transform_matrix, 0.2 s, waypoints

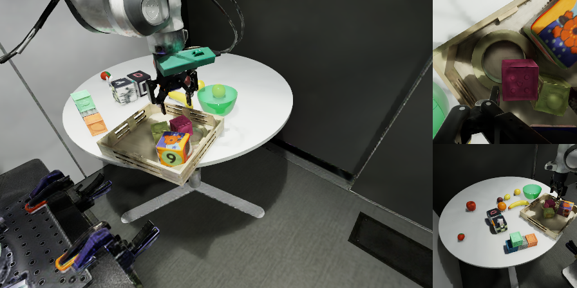R 539 28 131, -1 -2 -100, -97 25 0, 79. Camera 206 -426 480, 55 50 -67, 66 -75 -2
matrix: -0.253 -0.967 -0.005 0.539 -0.967 0.253 -0.018 0.028 0.019 0.001 -1.000 0.131; gripper: 0.079

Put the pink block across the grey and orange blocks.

matrix: -0.228 -0.974 -0.006 0.548 -0.974 0.228 0.002 0.022 0.000 0.006 -1.000 0.123
